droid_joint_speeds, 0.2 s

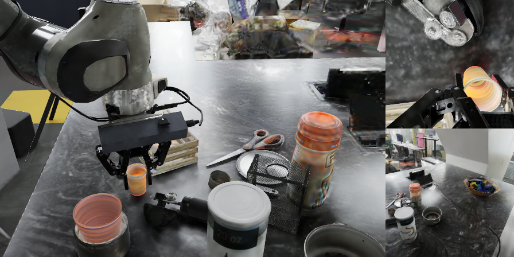R joints -21 0 59 -141 1 142 -58, 378 294 27, 1 0 -100, -100 -8 -1, 41. Camera 353 -280 494, 20 83 -52, 97 -23 0

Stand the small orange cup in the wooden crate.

[0.02, -0.28, 0.00, 0.03, 0.35, -0.18, -0.23, 0.54]
